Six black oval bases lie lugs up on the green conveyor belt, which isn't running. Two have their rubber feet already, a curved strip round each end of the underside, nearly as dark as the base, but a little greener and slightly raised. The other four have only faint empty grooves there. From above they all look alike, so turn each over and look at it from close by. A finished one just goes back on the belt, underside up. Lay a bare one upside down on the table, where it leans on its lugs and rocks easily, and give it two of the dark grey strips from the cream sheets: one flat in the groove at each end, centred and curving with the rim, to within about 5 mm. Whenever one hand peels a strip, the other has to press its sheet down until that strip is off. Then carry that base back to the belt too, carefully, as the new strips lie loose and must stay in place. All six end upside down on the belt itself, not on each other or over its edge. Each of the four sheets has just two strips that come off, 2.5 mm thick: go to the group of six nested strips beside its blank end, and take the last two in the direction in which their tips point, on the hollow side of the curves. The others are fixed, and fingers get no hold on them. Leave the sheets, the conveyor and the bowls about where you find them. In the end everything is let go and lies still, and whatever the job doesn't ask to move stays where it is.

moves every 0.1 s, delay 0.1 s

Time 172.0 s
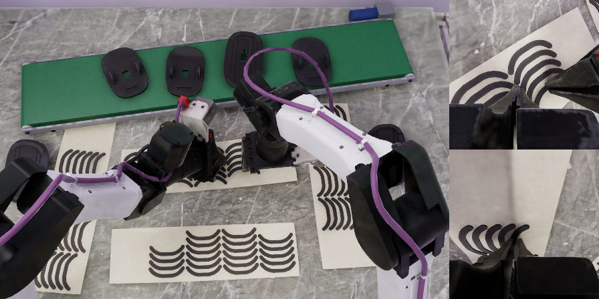C567 R515714333503600501510501400005 L502712339563553557578457454000

R493444508510479505496 L495509492497501503500
R491443509510474505496 L494501491498501502500
R494448508509472505496 L492486491501501500500
R497452505508473505496 L491472490504500498500
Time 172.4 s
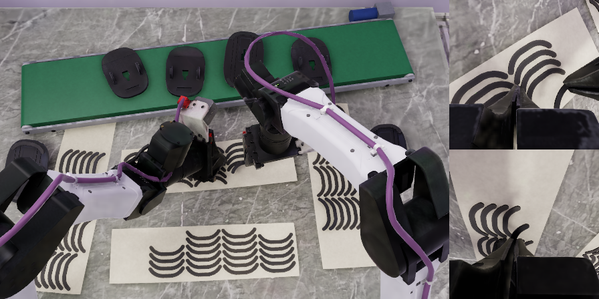C567 R515706334504600505525504403005 L502712339563553557578457454000

R500457503508475505496 L490460490506500496500
R504458505508476505496 L486448493509500495500
R506458507509477506496 L483442496510499495500
R507458508510477506496 L477446495509498497500
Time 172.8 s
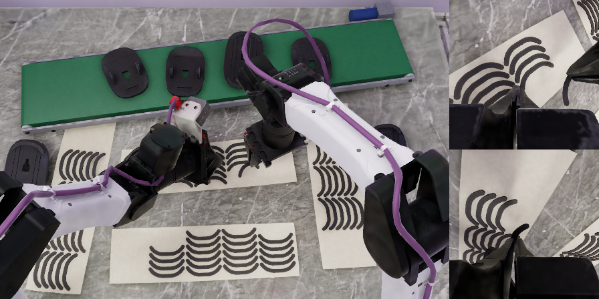C567 R518703333505600504546502411005 L500704336564550559577457453000

R507460508510477506496 L467456494507497501500
R507461507510477506496 L457467493505496505500
R507464506509477505496 L451476491503495508500
R504467507509482506496 L461485491502497508500
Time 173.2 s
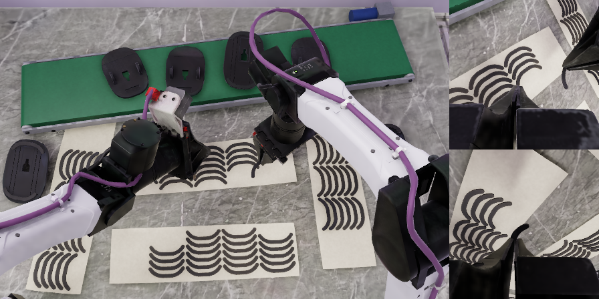C567 R522700333504600506562503421005 L492690335563545564578458453000

R504468506509482506496 L460490490501497508500
R505468506509482506496 L456494489501497509500
R507468506509480505496 L449494487501496510500
R505470505509483505496 L457492489502497508500
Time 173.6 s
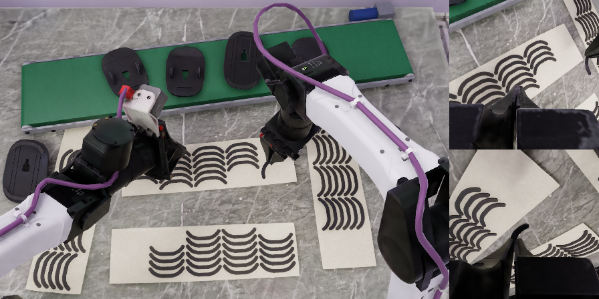C567 R525698332504600508573503432005 L481687334556548567582463457000

R506472504508482505496 L459492488502497508540
R506473504508482505496 L457497487501497509540
R509473503508480505496 L451500485500497510540
R507474503508483505496 L459499487501498508540
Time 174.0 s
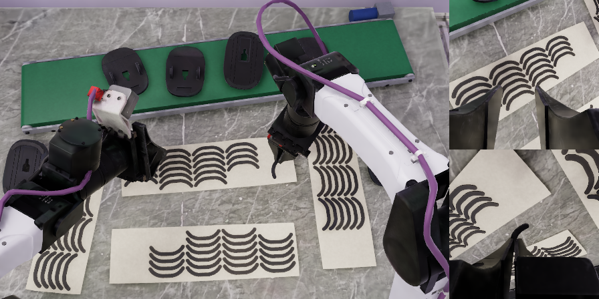C567 R529696332503600509582502443005 L468684333549550571587469462040

R506474503508482505496 L461500485501499508540
R506475503509481506496 L461502484500500508530
R508475503509480505496 L456503482500499509509
R505476504509483506496 L463501485500499508500
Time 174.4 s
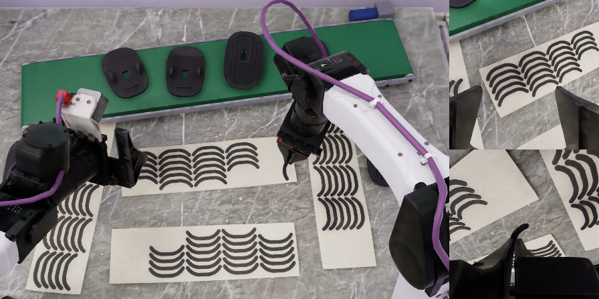C567 R533695331503600509590501456005 L455683331540553575592476468084

R504475507509483506496 L466503484500501508500
R504476507509481506496 L465506483500501508500
R506477507509480506496 L458507483500500508500
R503477506509483507496 L466505485501501507500
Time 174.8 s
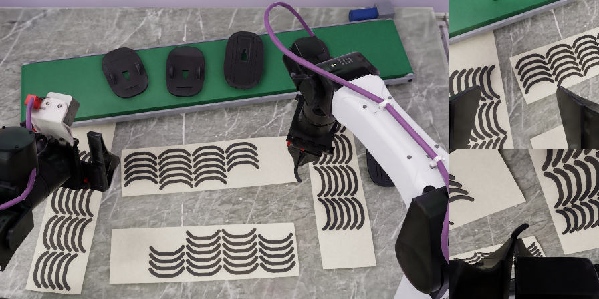C567 R537694330503600509595500469005 L442683329532555577595482474085

R503477506510482507496 L469505485501502507500
R502477507510481507496 L469508484500503507500
R504477507510479507496 L462510483500501507500
R501478509510483508496 L470508486501502506500
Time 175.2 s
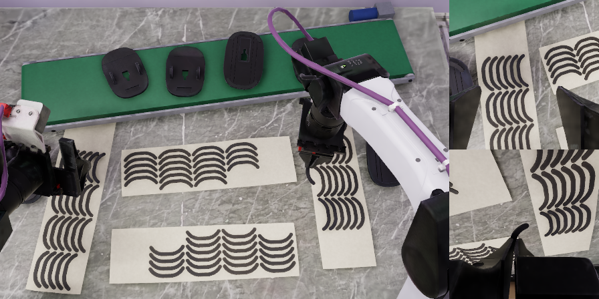C567 R541694329504600509599498483004 L429684327524557579597488479085

R501479509510482508496 L473510486501503506500
R501479509511481508496 L474511486501504507500
R502479509511479507496 L467513486502503507500
R500479509511483508496 L474510488502503506500
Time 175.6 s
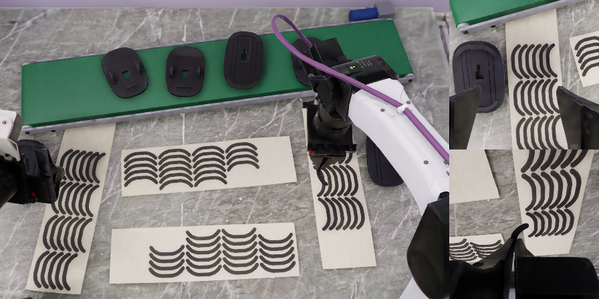C567 R545693328503600509600497498004 L417687324516559580599494485085

R500479511511481507496 L478515490503504506500
R502480510511480506496 L479519492503505506500
R503481510511479506496 L476523492503504506500
R507481509511475505496 L478526496504503506500
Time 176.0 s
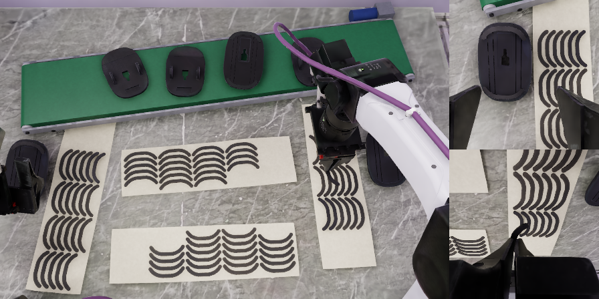C567 R549693327503600509599496513004 L406693321510561579599498489085

R510481510512472504496 L487528500506505506500
R512482511512469503496 L496525503507507505500
R513483511513468502496 L499520505507506504500
R514484512513467502496 L499507508508505504500
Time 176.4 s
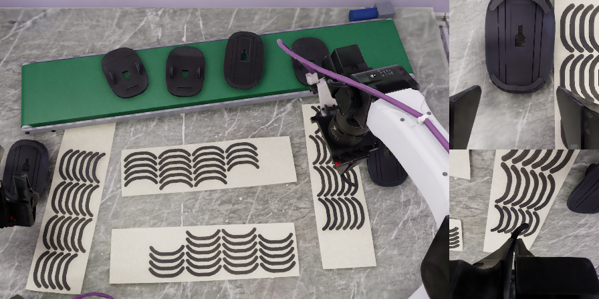C567 R555693325503599510593493535004 L402705318508563577599500490085

R515485513513466501496 L499500509508505504500
R515485514513466501496 L499495507508504503500
R515486515514466500496 L501495505506504502500
R515487515514466500496 L503496502505504501500
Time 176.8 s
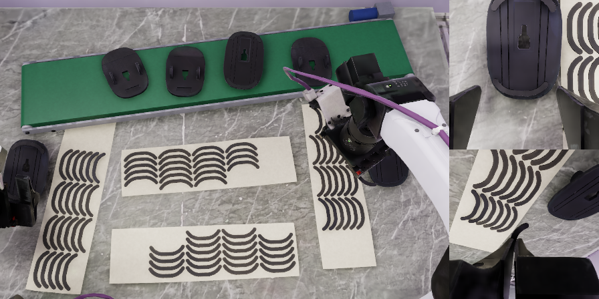C567 R562694324503599511580491560004 L401707320507561579599503489085

R515488516514466500496 L504497501504504501500
R516489517514466500496 L503497501504504501500
R515490517514465499496 L504497501504504500500
R515491517514465499496 L503497501503503500500
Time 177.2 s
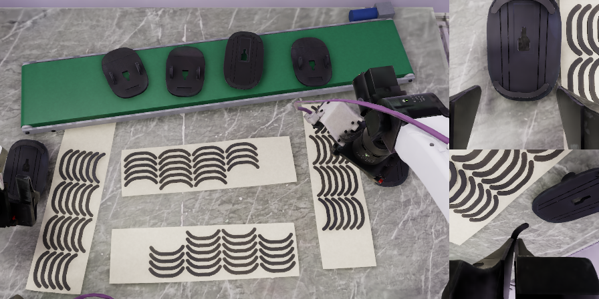C567 R570696322504599513559487579004 L401707320508560580599503488085

R514492518515465499496 L502496501503502500500
R514494519515465500496 L501497501
R514497520515465500496 L500498500
R513500521515465500496
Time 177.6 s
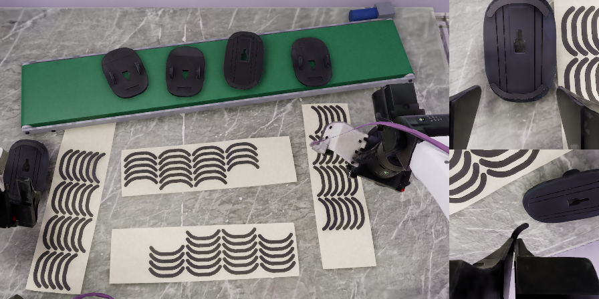C567 R578699320505599515534485593004 L402706320510557581599504486085

R512504522515464500496
R507505523515467501496
R503504525516472502496
R498499527516477503496
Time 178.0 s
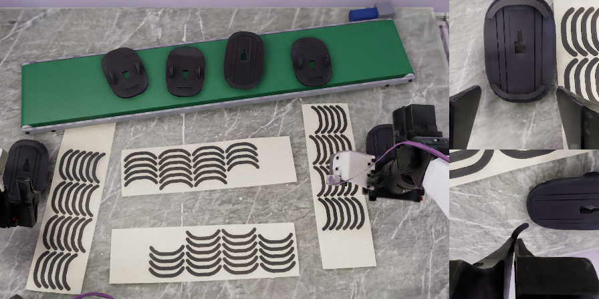C567 R585706318504599515508485599004 L402706320510557581599504485085

R494496527516483504496
R492494527515488505496
R491494525514491505496
R491494524513493505496
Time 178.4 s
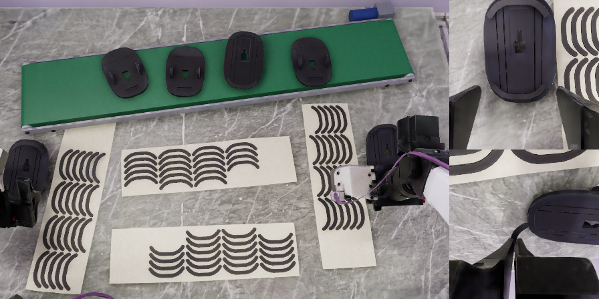C567 R587710319503598518495482598004 L402706320510557581599504485085

R491495522512495506496
R491497521511496506496
R491498519511496506496
R491496519510496506496
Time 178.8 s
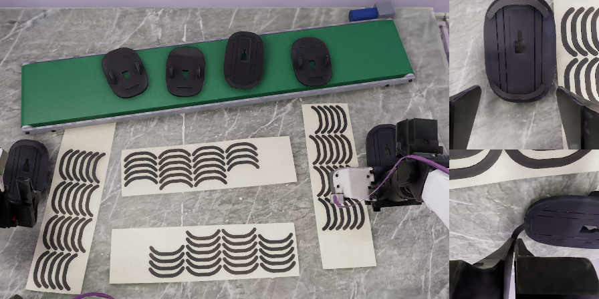C567 R587712320503598520492480598004 L402706320510557581599504485085

R491493519510496506496
R491490520510497506496
R491489520510497506496
R491489519510497506496
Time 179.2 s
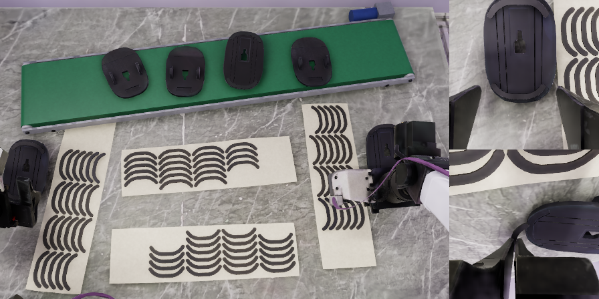C567 R587714320503598520492480598004 L402706320510557581599504485085

R491489518510497506496
R492490517509497506496
R493490513507498505496
R495491509505498503496
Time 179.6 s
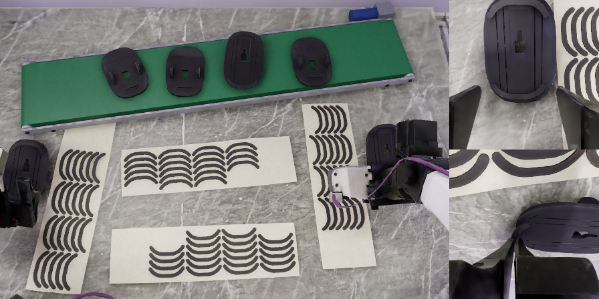C567 R586713322500597525491475596004 L402706320510557581599504485085

R497493505504499502496
R499496503
R500498502
hold
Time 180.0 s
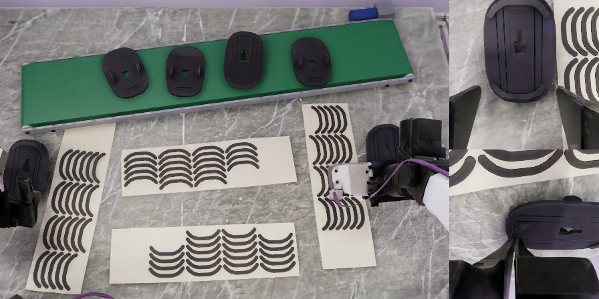C567 R585711325497595530491470595004 L402706320510557581599504485085

R501501499
R501501499
R501501499
hold
R501501499
hold
R501501499
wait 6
R499502498498501500496
R497503497498501502496
R496504497498501503496
R495504497498502504496
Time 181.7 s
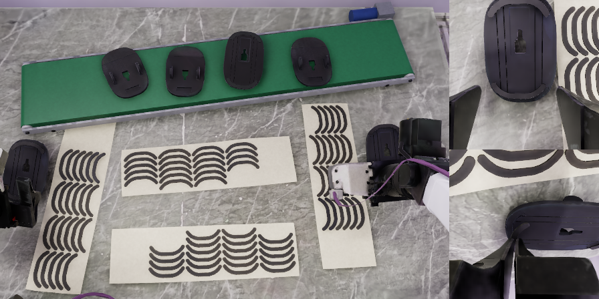C567 R585711324497596529491471595004 L402706320510557581599504486085

R495505498498502504496
R495506499498501503496
R496504500499501503496
R496502500
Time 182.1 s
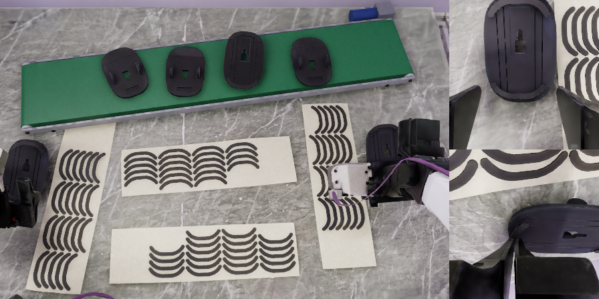C567 R585713324497596527492472596004 L402706320510557581599504486085

R496500500
R496500500
R496500500
R496500500
R497500500
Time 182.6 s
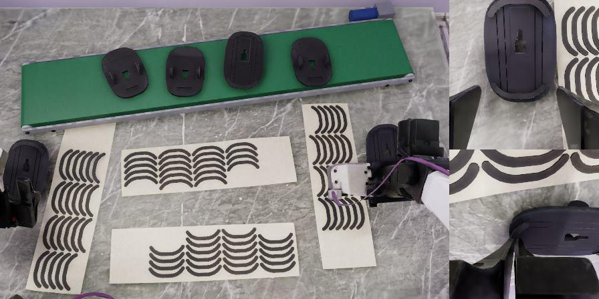C567 R584713324496596527493473596004 L402706320510557581599504486085

R498500500
hold
hold
hold
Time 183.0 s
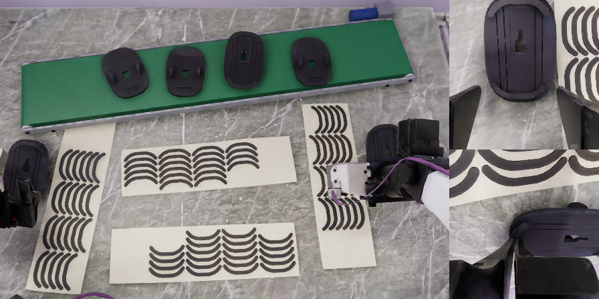C567 R583713324494596527493472596004 L402706320510557581599504486085

hold
R500500500500500500514
R500500500500500500512
R500500500500500500511
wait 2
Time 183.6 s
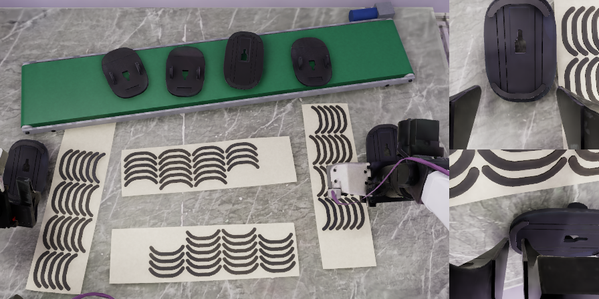C567 R583713324494596527493472596016 L402706320510557581599504486085

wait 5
R500498501 L500496501501500501500
R500496501501500499500 L499493502502500502500
R500489504504500499500 L498485504505501505500
R500482506507500499500 L497479506507502507500
R501471509511500499500 L498475508505506510500
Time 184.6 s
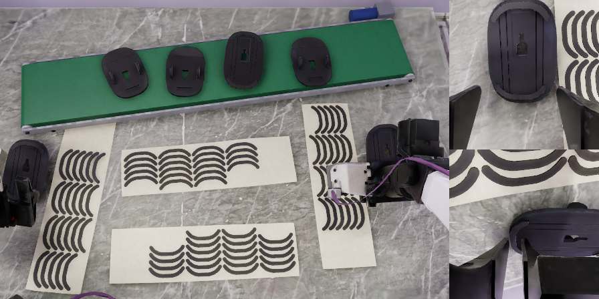C567 R583713324494596528494472596016 L401704320508555583599506486085

R501463510514500499500 L499475511503510512500
R501461510515502501500 L500477514498515515500
R501462508514505503500 L501478517496519518500
R501470506512510508500 L503485516492522519500
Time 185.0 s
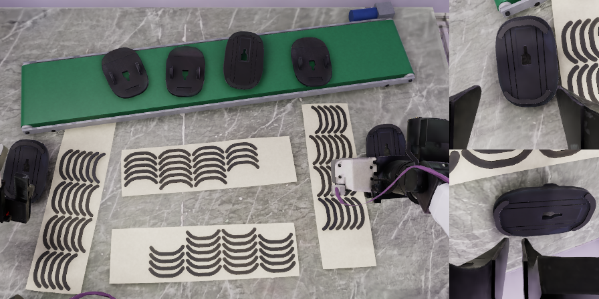C567 R584703326495592540494460591016 L401698323510553584596516479085

R501477505510514512500 L503491513490522520500
R501483504508518516500 L504494512489523520460
R500486505507520518500 L503495512489523520460
R500487506508521519500 L503496512489523520460
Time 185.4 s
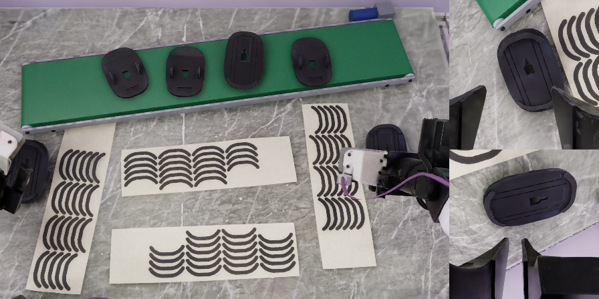C567 R584698326493588547507454588016 L402695327516561578588528460074

R499487507509522520500 L503497512490523520468
R499487508510522520540 L503497511490523520474
R499489507510522520540 L502497512490523521487
R499493506509522521540 L502497512489523521500
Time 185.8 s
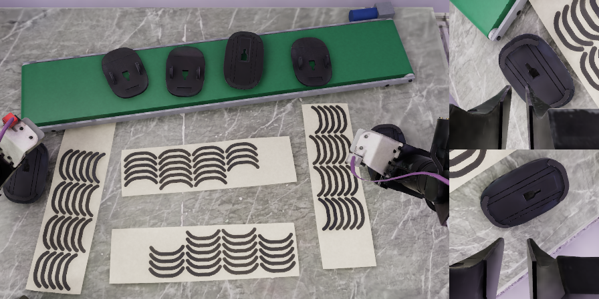C567 R584696327489584553533453582027 L404694330520571568571537440017

R499496504508522521532 L502498512489523521500
R499497504508522521527 L502499511489523520500
R499496505508522521514 L501500510489523520500
R499496505509522521500 L501501511489523520500
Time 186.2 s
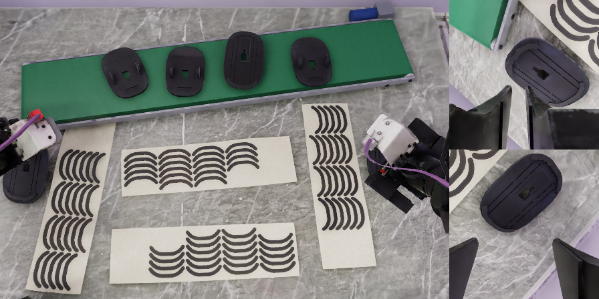C567 R584695327486578561561458567085 L405694334519581555546542422016

R499495506509523521500 L502501511489524520500
R499496506509522521500 L502502511488524520500
R500494507509522520500 L502503511488524520500
R501495507510523520500 L501505510489523519500
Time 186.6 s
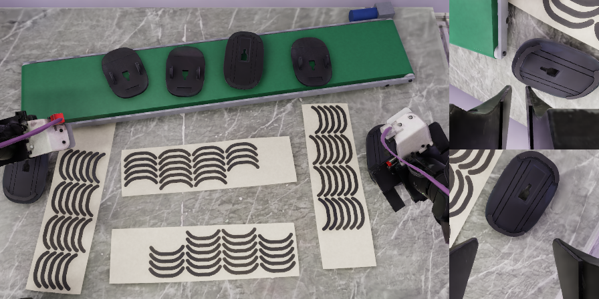C567 R584695327487572568581469549086 L406695338514589543521540411016

R501495507510523520500 L501508509489522519500
R502497507510523520500 L500511507490518516500
R503496508510523520500 L500512507492515513500
R503501509510520517500 L500513505495511509500
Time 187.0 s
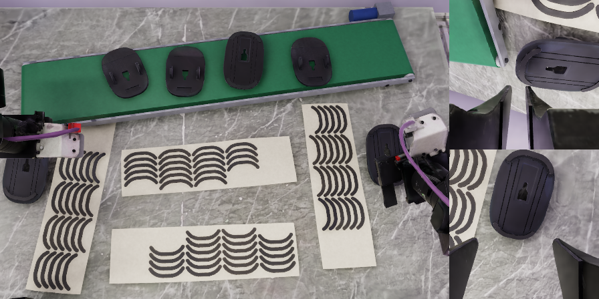C567 R584696326490567574595484528086 L406698340507594533497533406016

R502506508510518515500 L500512504497507506500
R503510508509513510500 L501509504499505504500
R505511509508509505500 L502509503499504503500
R506509510507506502500 L502510501498504502500
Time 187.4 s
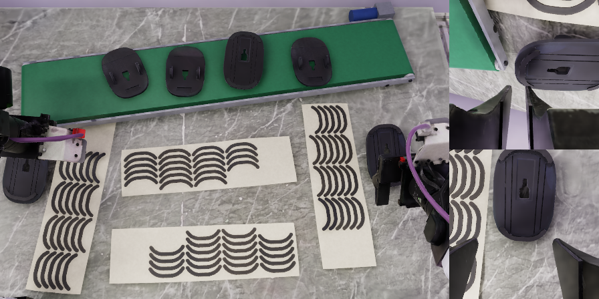C567 R583700326492563578599498512086 L406700341503595531491531406016

R506506510507504500500 L503509501498503501500
R506505508506503499500 L503508500498503501500
R506504508506502498500 L503508500497503501500
R506505507505502498500 L503508499497503501500
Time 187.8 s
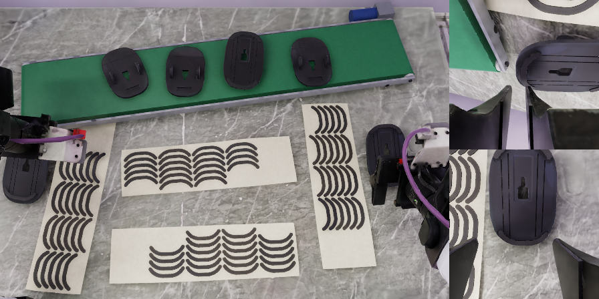C567 R584704327493561579600500509086 L405700342503595532490532406016

R505506505505502498500 L503507499497503501500
R505504505505502498500 L503505499
R505502505505502498500 L502503500
R505501505505501497500
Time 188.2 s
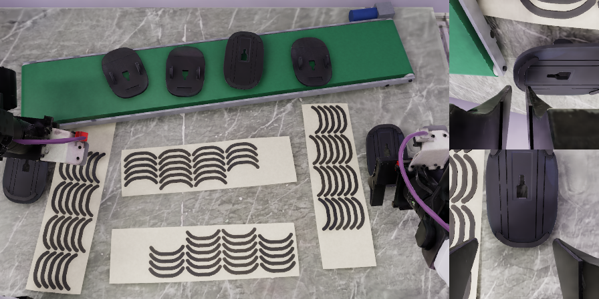C567 R584707327493560579600500509086 L406702342503595530488530405016

R505500504504501497500
R504500503504501498500
R504499503503501498500
R504499503503501498500
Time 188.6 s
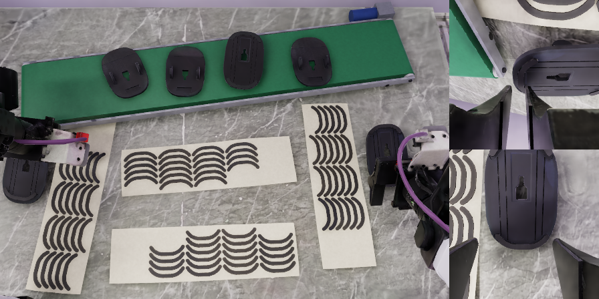C567 R584707328493560580600500509086 L406703341503596529487529405016

R504499503503501498500
R504499503503501498500
R504499502503501498500
R503499502
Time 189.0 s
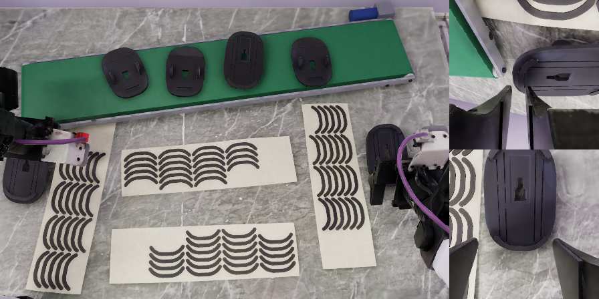C567 R584707328493559581600499509086 L406703341503596529487529405016

R503499501
R502499501
hold
hold
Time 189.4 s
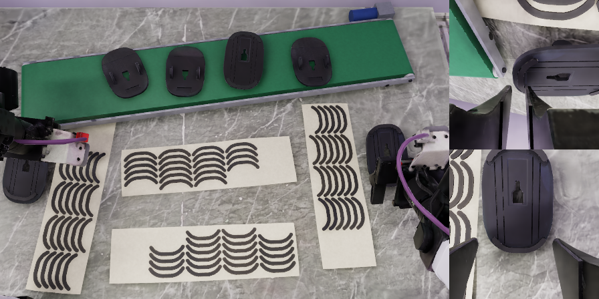C567 R585706329494557582600498508086 L406703341503596529487529405016

hold
hold
R500502500 L501499500
R501504501 L502500500500500499500
R501507501498500500500 L504501500500500498500
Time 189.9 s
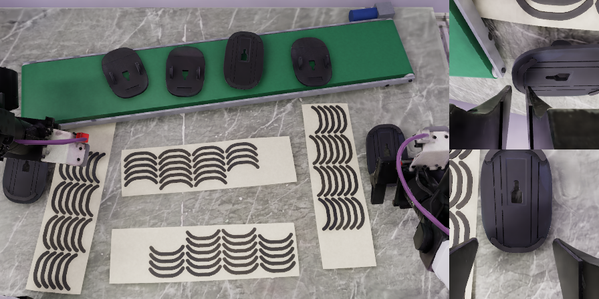C567 R585707329495557582600498508086 L406703341503596529487529405016

R501509502 L505502500500500497500
R501506502 L505502501500500496500
R501505503499500499500 L505503501500500496500
R501505503 L505504500499500496500
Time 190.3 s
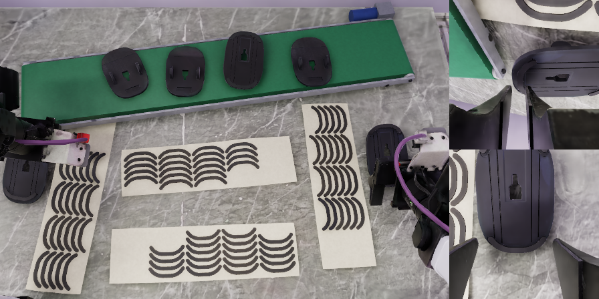C567 R585710329495560580600499507086 L406703341503596529487529405016

R501506503499500500500 L505504501499500496500
R500505503 L504505501499500497500
R500503503 L504505501500500497500
R500500503 L503503502
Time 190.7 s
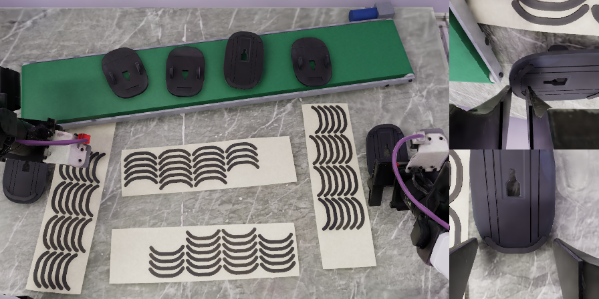C567 R586712329495561579600499507086 L407704341504596527487527405016

R499499502 L503502502
L503502502
L503502502
L503502502
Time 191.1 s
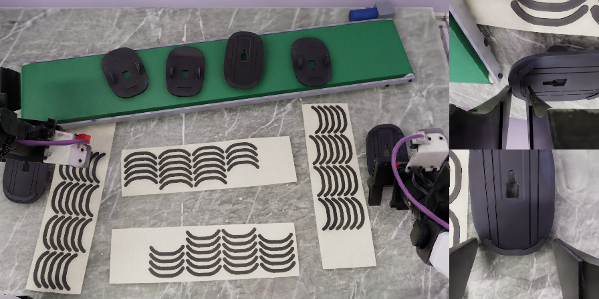C567 R586712329495561579600499507086 L407704341504596527487527405016

L503502502
L503502502
L502502501
L501502500
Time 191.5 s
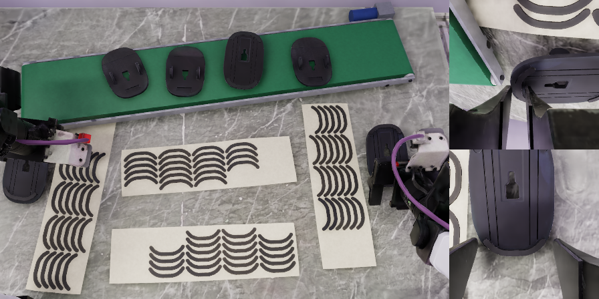C567 R586712329495560580600499507086 L408704341506596528487528405016

L500502499
L499502498
L499502498
L499501498
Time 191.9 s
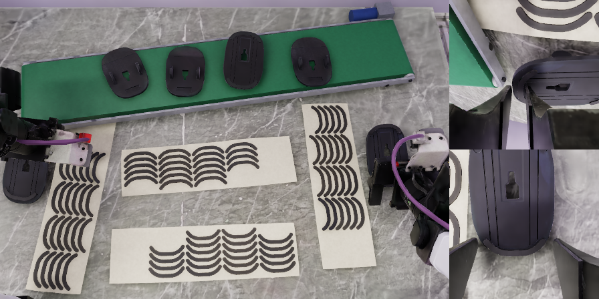C567 R586712329495560580600499507086 L408705342507596528487529405016

L499501499
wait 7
L500500500499500500494
L500500500499500500494
hold
hold
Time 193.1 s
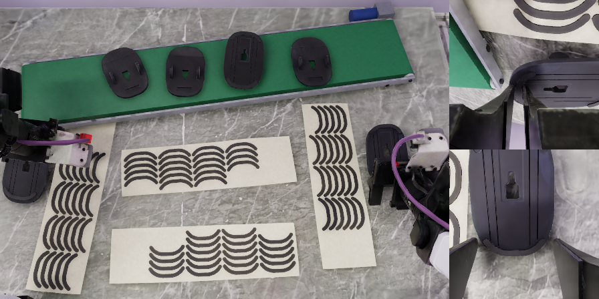C567 R586712329495560580600499507086 L408706341507596527487528405011

L499497500
L499497500
L500497500
L500497501
